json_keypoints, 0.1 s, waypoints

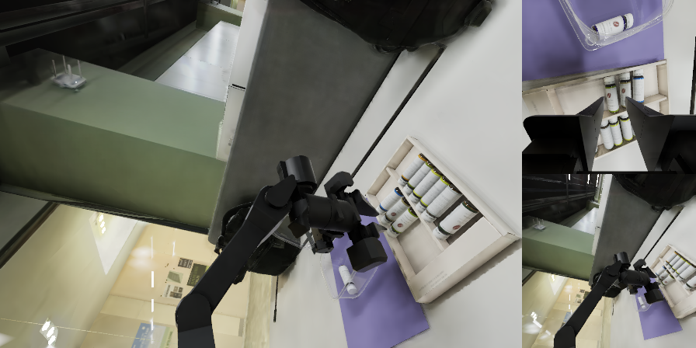R 532 -75 75, 25 14 -96, 96 -15 23, 31. Camera 195 -382 390, 78 61 -13, 5 -28 -96
{"arm": {"points": [501.7, -92.6, 189.9, 507.1, -71.4, 69.2, 556.1, -79.2, 80.8]}}

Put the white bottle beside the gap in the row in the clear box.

{"arm": {"points": [500.6, -117.5, 179.4, 503.9, -94.4, 58.8, 554.6, -94.6, 71.5]}}
